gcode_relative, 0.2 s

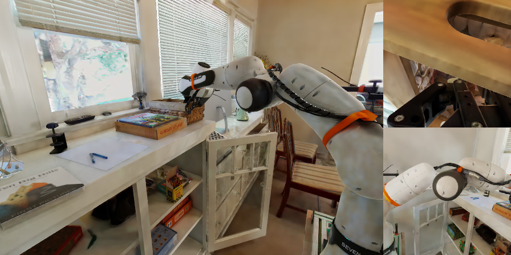R 844 -396 62, 59 -21 -78, -7 95 -31, 21. Camera 125 526 294, 56 -78 -29, -82 -57 -2

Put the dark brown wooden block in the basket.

G91 G1 X0.0 Y0.5 Z-0.3 A-0.1 B0.1 C-0.1 S0.0
